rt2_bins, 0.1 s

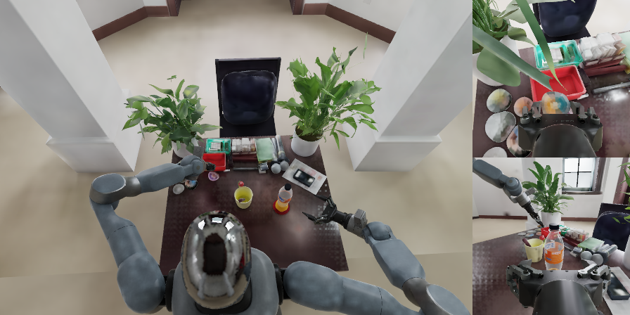R 357 -367 202, 61 72 -34, 76 -65 0, 102. L 644 98 103, 51 -14 -85, -26 -97 1, 62. Camera -92 -40 1299, 55 -1 -84, -5 -100 -2

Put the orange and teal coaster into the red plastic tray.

0 128 128 128 128 128 128 0 138 122 126 128 131 136 140
